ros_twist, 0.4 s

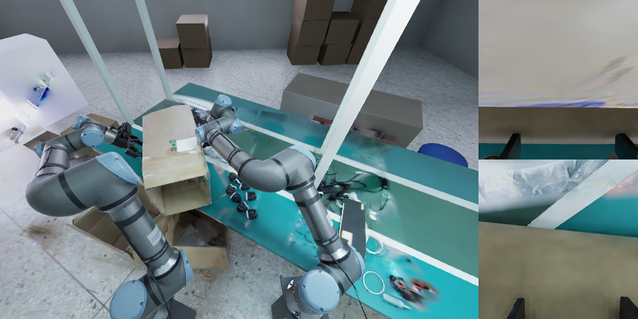R 769 138 185, 2 49 -87, -95 -27 -17, 88. L 691 440 206, 18 -59 -79, -96 -29 -1, 88. Camera -92 -45 989, 66 -3 -75, -5 -100 -1

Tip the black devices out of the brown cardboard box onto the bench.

right_twist: {linear: {x: 0.001, y: 0.004, z: -0.016}, angular: {x: 0.01, y: 0.01, z: -0.02}}
right_gripper: {position: 0.088}
left_twist: {linear: {x: 0.008, y: 0.003, z: -0.014}, angular: {x: 0.00, y: 0.01, z: -0.01}}
left_gripper: {position: 0.088}
